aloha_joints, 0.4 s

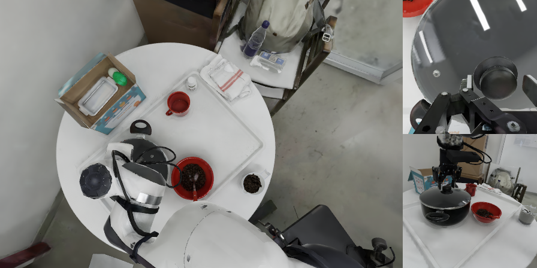R joints -6 45 24 -100 -32 144 30, 660 190 153, 10 1 -99, -12 99 0, 67. Camera 508 5 981, 15 -10 -98, -56 -83 0
[-0.108, 0.783, 0.415, -1.739, -0.566, 2.516, 0.522, 0.75]

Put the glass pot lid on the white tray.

[-0.108, 0.782, 0.414, -1.740, -0.566, 2.516, 0.522, 0.30]
